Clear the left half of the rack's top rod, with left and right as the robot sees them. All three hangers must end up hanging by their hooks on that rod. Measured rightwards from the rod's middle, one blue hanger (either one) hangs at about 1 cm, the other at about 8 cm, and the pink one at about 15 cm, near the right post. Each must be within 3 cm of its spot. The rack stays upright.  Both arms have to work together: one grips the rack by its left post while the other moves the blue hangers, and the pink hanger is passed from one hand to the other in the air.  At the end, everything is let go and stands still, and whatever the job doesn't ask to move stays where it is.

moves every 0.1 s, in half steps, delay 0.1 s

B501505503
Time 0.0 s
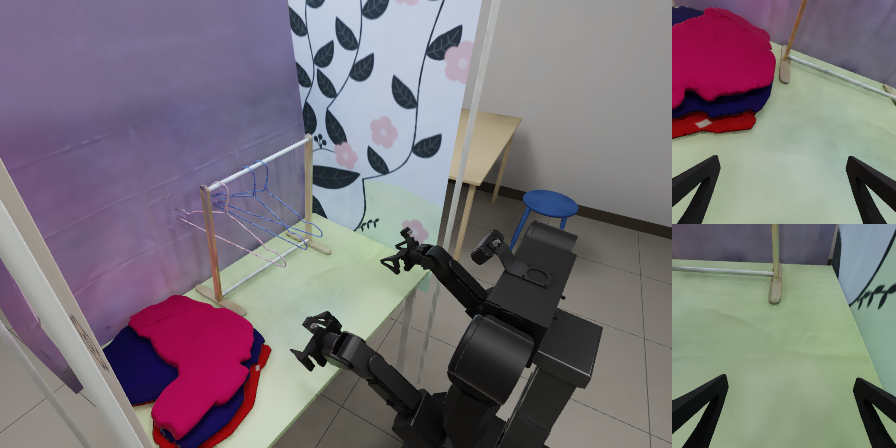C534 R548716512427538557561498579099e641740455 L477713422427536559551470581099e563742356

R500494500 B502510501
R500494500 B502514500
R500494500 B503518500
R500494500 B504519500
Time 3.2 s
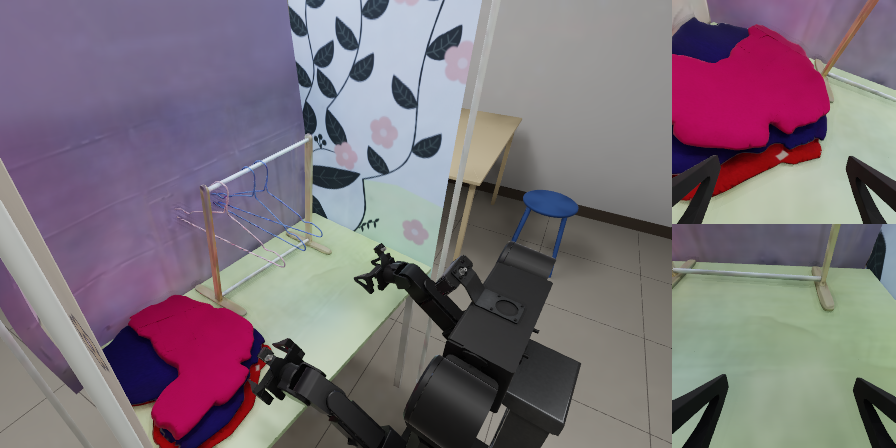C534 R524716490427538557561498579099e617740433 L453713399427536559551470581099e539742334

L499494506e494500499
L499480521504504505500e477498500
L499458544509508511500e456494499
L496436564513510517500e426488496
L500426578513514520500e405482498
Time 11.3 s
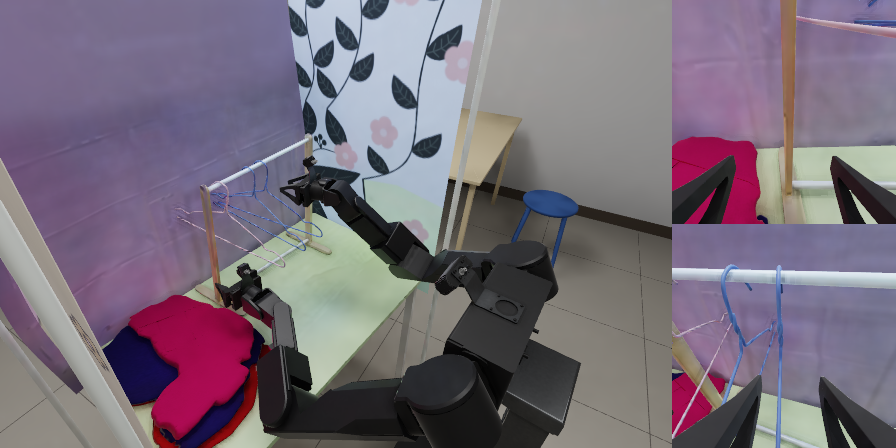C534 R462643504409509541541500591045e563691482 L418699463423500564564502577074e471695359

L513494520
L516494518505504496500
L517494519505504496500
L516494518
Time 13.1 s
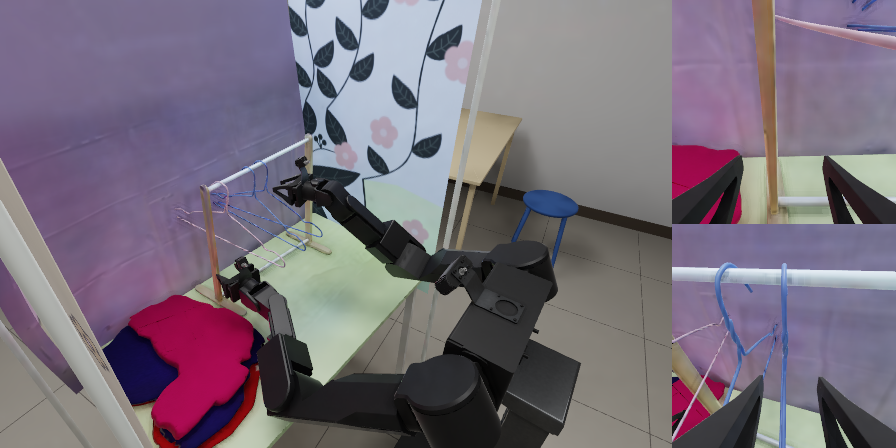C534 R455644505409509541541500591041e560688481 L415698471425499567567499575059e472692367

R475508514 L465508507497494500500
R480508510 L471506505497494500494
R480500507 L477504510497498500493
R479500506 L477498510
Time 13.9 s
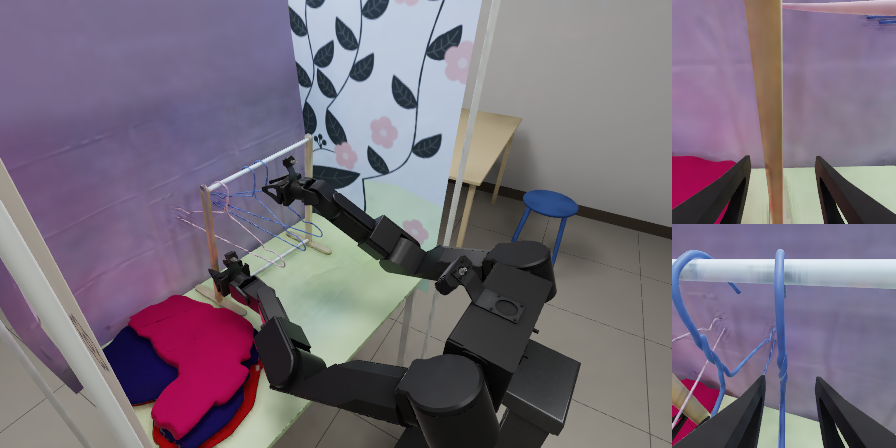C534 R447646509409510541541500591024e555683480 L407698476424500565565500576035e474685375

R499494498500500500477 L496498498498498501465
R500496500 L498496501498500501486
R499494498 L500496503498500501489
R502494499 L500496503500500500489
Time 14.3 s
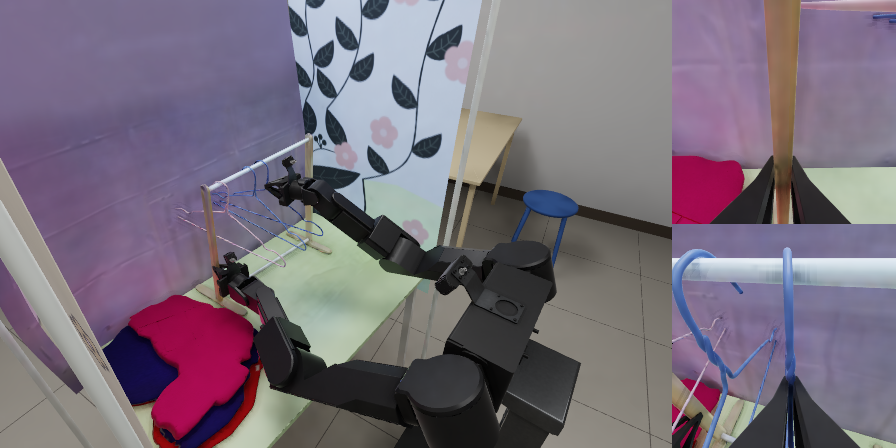C534 R447646509409510541541500591004e555683480 L406699475424500565565500576011e474685376

R500496497 L500496503501500502489
R500492497 L500496500
R500486497
R500480497
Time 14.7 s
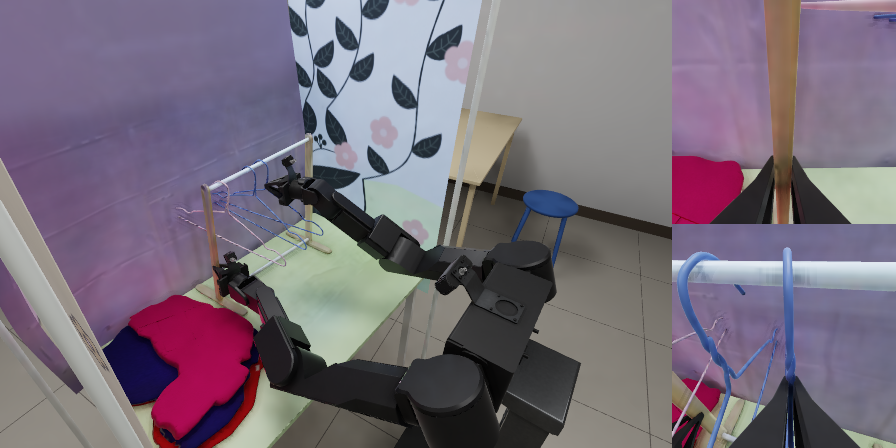C534 R447646509409511541541500591004e555682480 L407699475424500565565500576012e474685376

R499482498
R500492500
hold
R501504502
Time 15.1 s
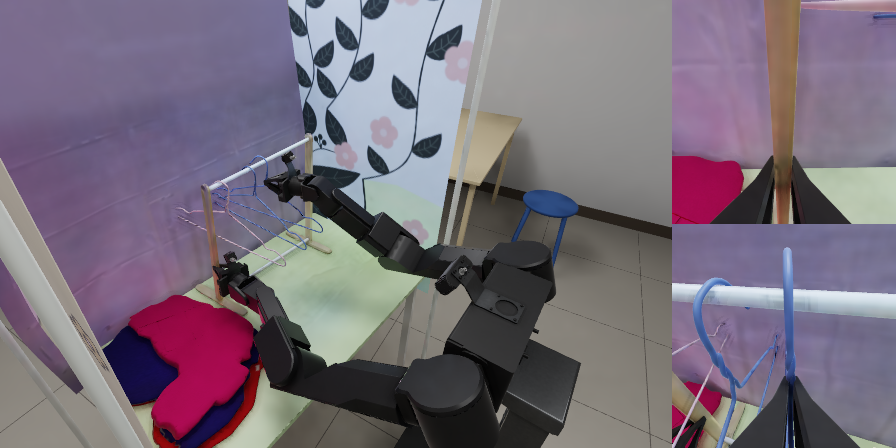C534 R446643509409510541541500591004e554681480 L407699475424500565565500576011e474685376

R501504502
R501504502
hold
hold
R501504502
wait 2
R511500517500504500497
R520500530500508500497
R537500552501516502497
R551500569501522502497
R546502563501516502497
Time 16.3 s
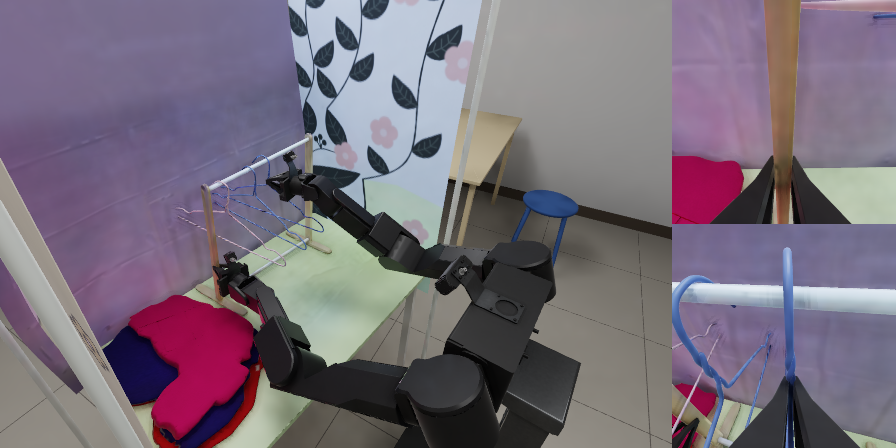C534 R449643513412511546546501589004e555681481 L407699475424500565565500576011e474685376

R547496557503516500497
R550494562501520502497
R545492551502514503497
R537506542501510502497
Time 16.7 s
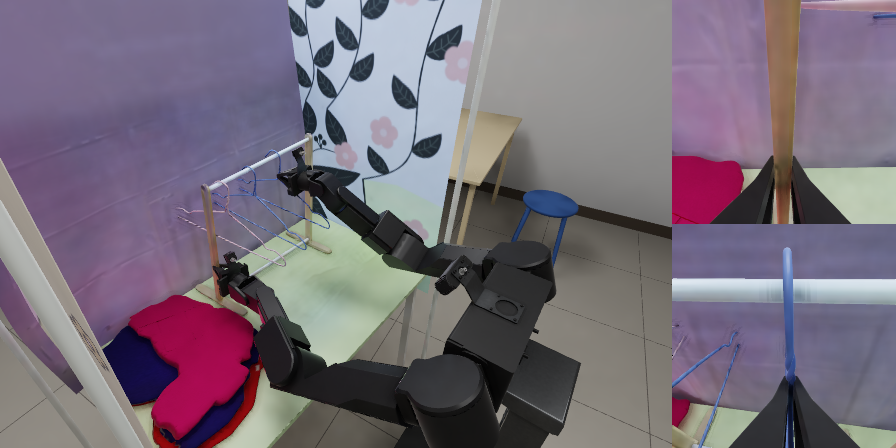C534 R456644523417511555555500583004e558682483 L407699475424500565565500576011e474685376

R530516532501510502497
R523512523503508500497
R517502515
R515498513503502500531
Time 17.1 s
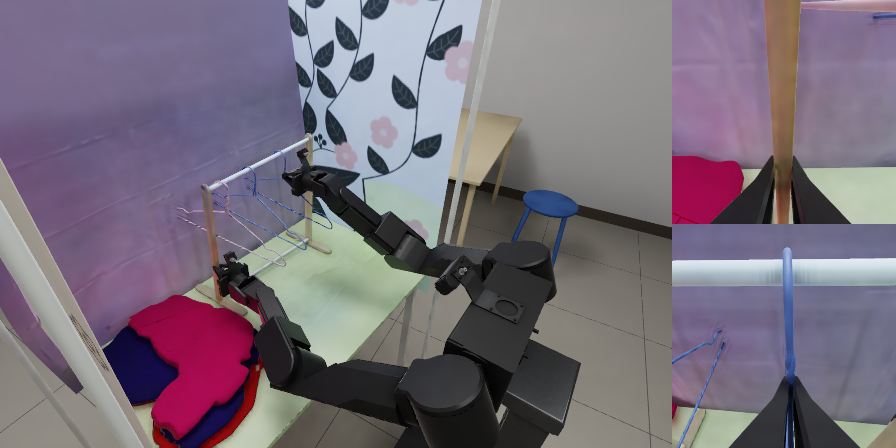C534 R458646526419511558558500581004e560683484 L407699475424500565565500576011e474685376

R515498513501502502531
R517498515501504502523
R515498513501504502505
R510498510
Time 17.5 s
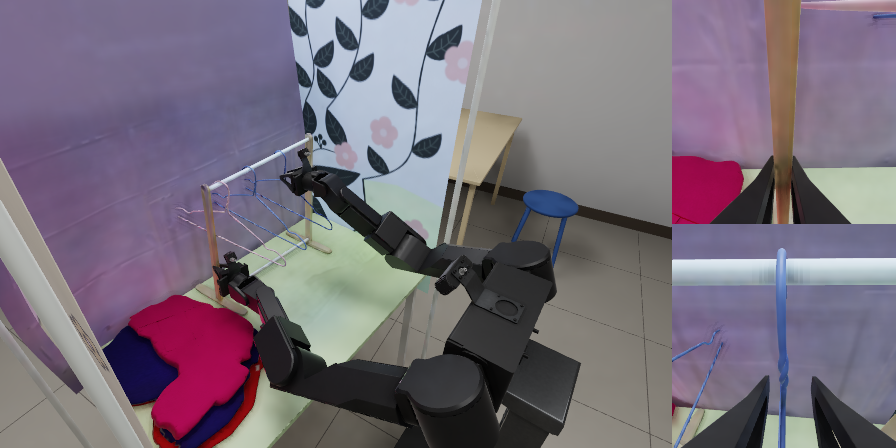C534 R459646527420510559559500581033e561683484 L407699475424500565565500576011e474685376

R506498505
R504498502
R517496492
R528494484
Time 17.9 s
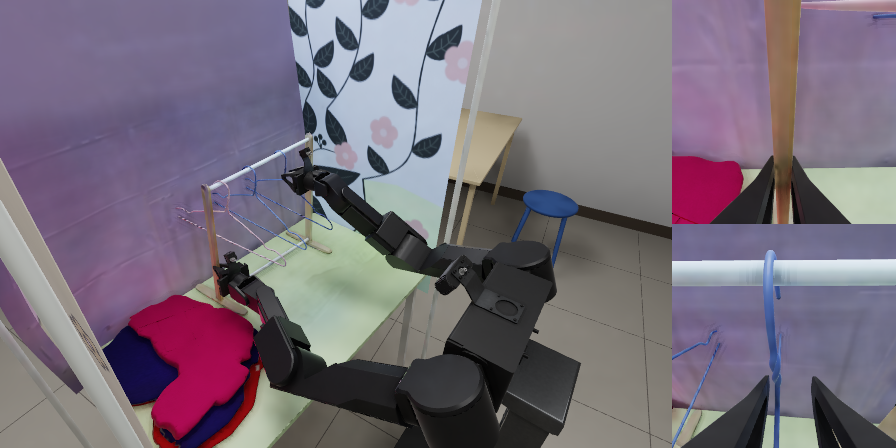C534 R460646527420510559559500580033e562684484 L407698475424500565565500576011e474685376

R540488464
R548482451
R533480457
R505480448504496502500
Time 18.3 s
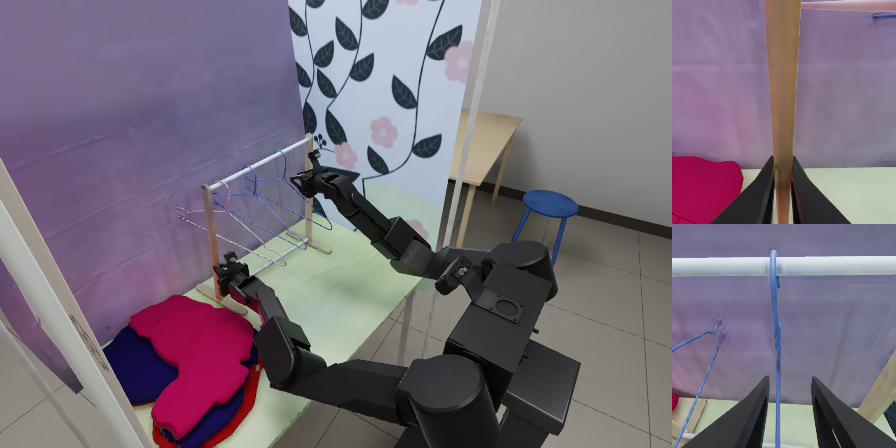C534 R469644520420510559560500580033e565689484 L407698475424500565565500576011e474685376

R487490437501496502500
R475494428501492502500
R453504415500490500507
R445502419500492500507
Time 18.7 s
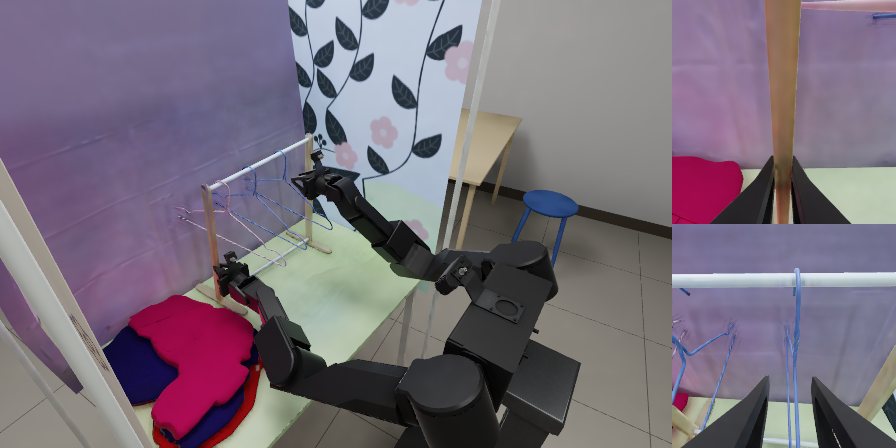C534 R469643514421509560560500580034e564690483 L407698476424500565565500576011e474685376

R441502417499490498500
R445500426502492499505
R452500438502494499500
R457500447499494498500
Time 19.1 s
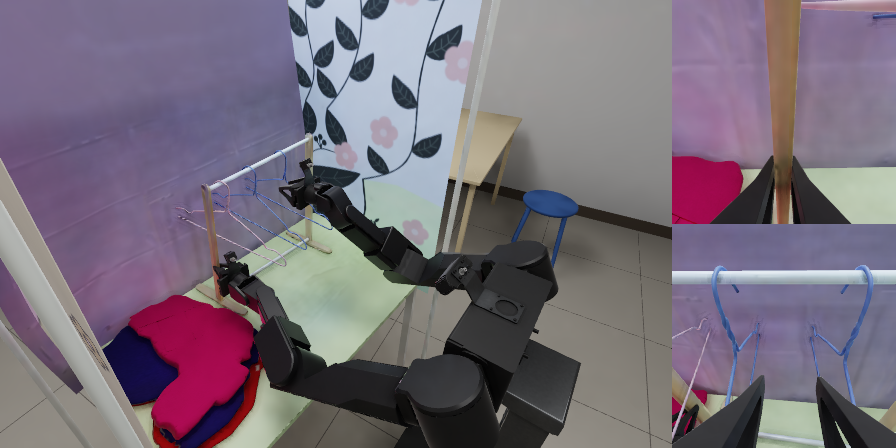C534 R461643502419509557558500582041e557691478 L407698476424500565565500576011e474685376

R461498456
R468496464
R472498471
R474498472502496499500
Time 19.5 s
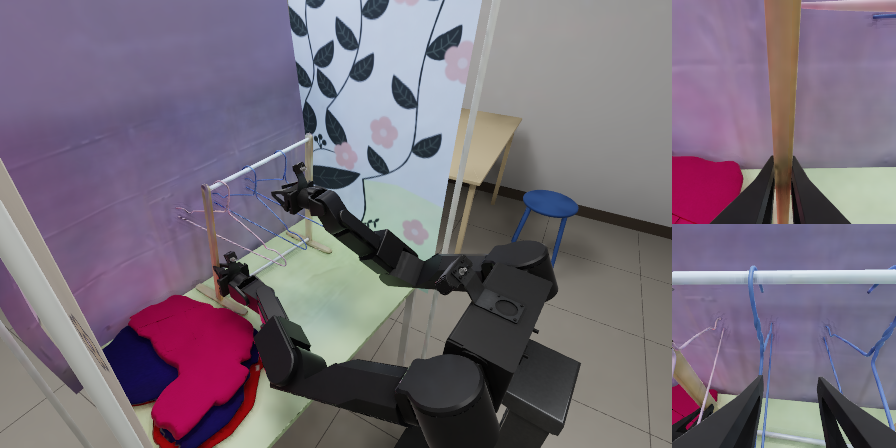C534 R457643496418509556557501582042e553690475 L407698476424500565565500576011e474685376

R475498474
R475498471
R475496471
R474496470
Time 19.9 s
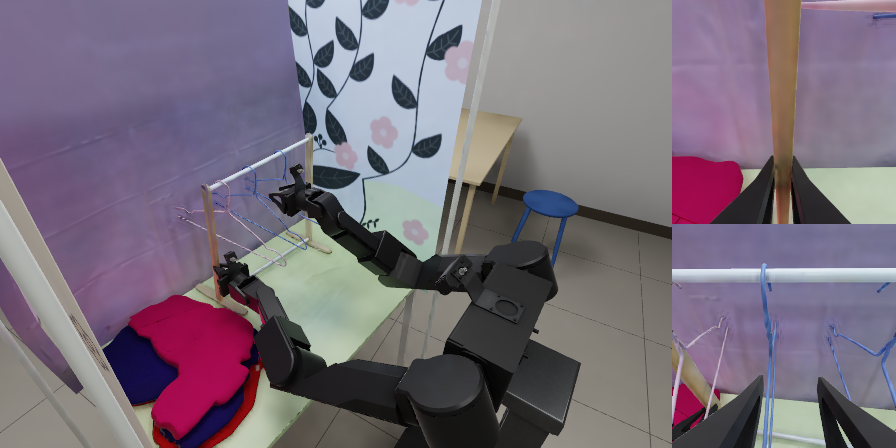C534 R455644494418509556556501583042e552690473 L407698476424500565565500576011e474685376

R476496473
R479496479
R482496483e491484502
R486496485e494486502
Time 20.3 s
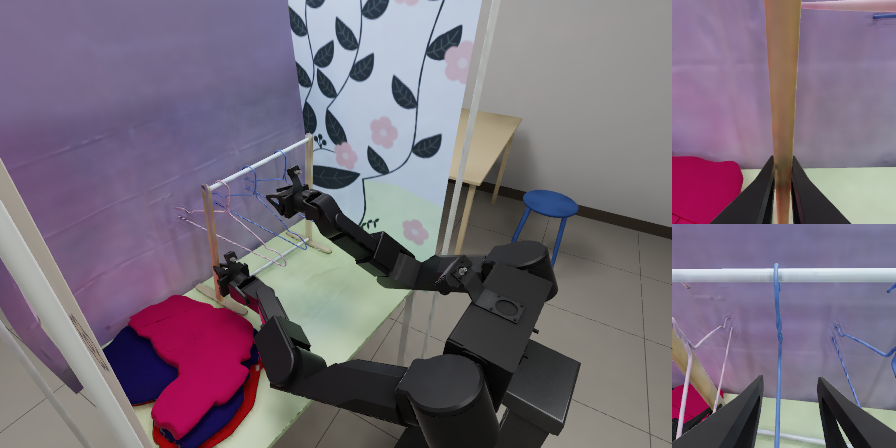C534 R454644492418509556556501583042e551690472 L407698476424500565565500576011e474685376

R487496487
R491496495
R491496495
R492498493
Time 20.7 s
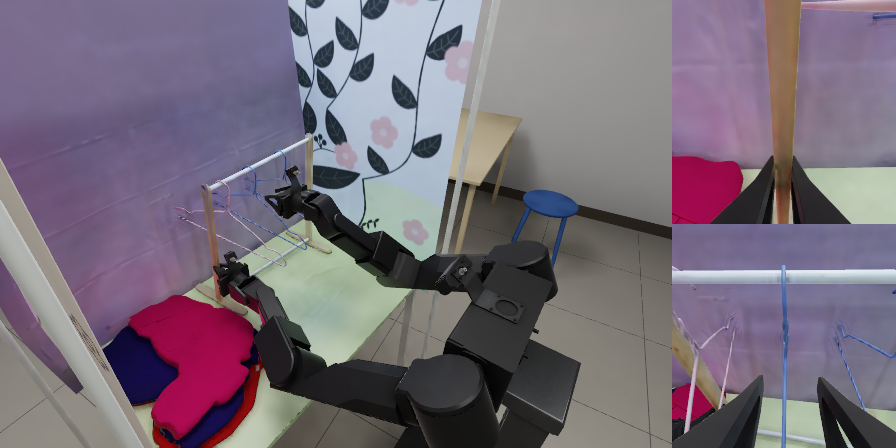C534 R453643491417509555556501583042e550689473 L407698476424500565565500576011e474685376

R495500496
R495502496
R498500497
R498498497
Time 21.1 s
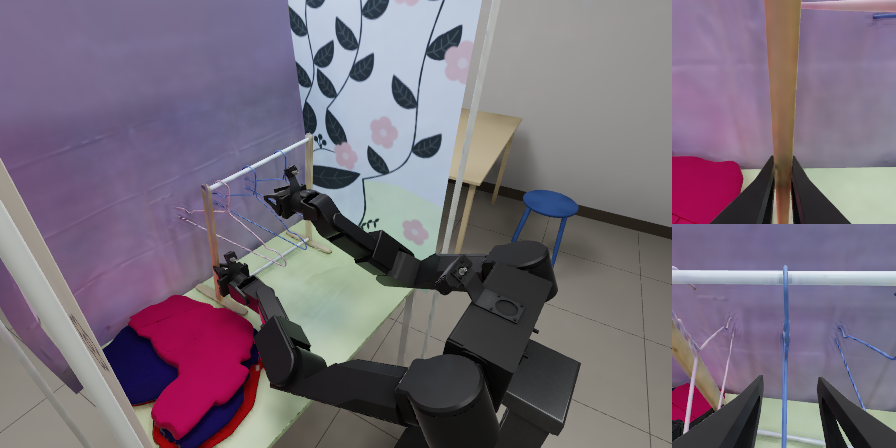C534 R452643491417510556556500583042e550688473 L407698476424500565565500576011e474685376

R499498496
R498500497
R498500497
hold
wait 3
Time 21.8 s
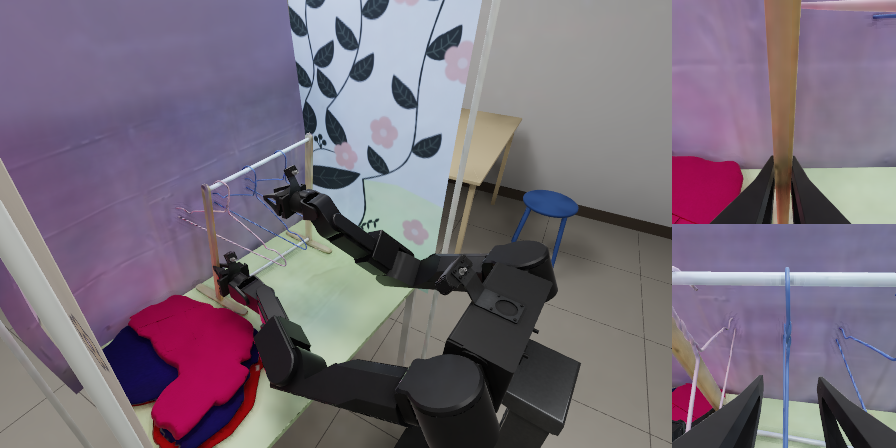C534 R452643491417509555556500583042e550688473 L407698476424500565565500576011e474685376

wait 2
R486502508500498500500
R469506519
R460510533498500497496
R460514536
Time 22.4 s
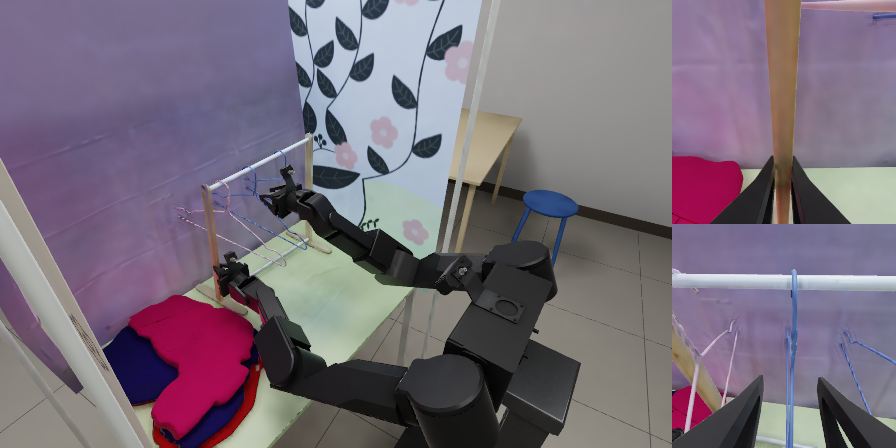C534 R446644492416509553553499585041e548686472 L407698476424500565565500576011e474685376

R468512537
R482510526
R486510521
R485504519
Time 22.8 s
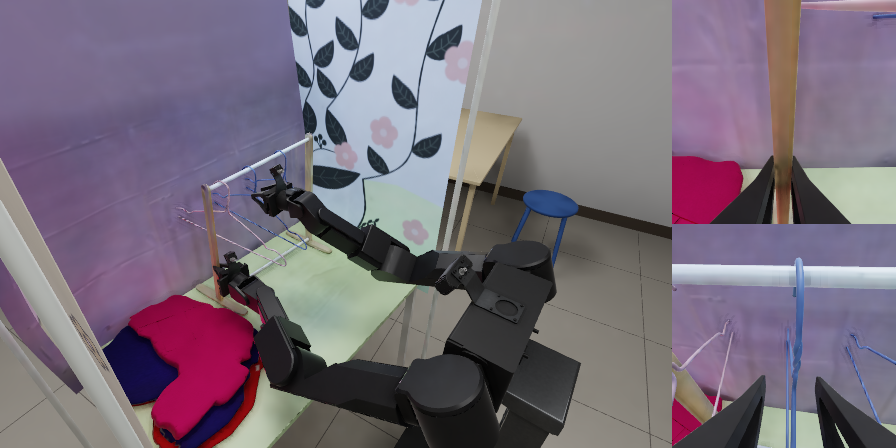C534 R442645496416510554554499584039e546682472 L407699476424500565565500576011e474685376

R486502521e499480508
R489504519e500480510
R495502516
R501506517500502497462
